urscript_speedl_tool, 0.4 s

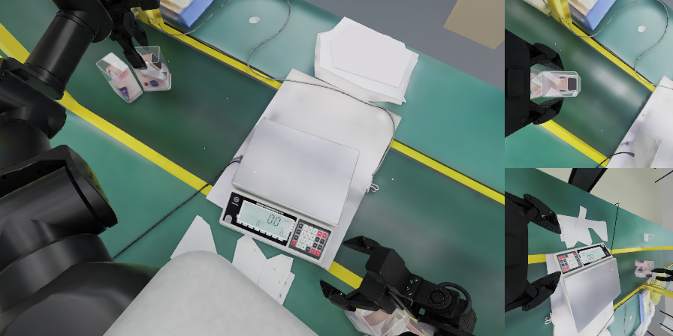R 173 720 55, -51 78 37, 59 0 81, 92. L -316 742 636, 17 98 1, 6 0 -100, 67. Camera 884, 0 93 36, 100 0 0

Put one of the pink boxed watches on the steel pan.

speedl(in_tool([0.000, 0.000, 0.000, 0.00, 0.00, 0.00]), a=5) # right
rq_move(0) # right
speedl(in_tool([0.306, 0.031, -0.032, 0.03, 0.11, 0.49]), a=5) # left
rq_move(109) # left
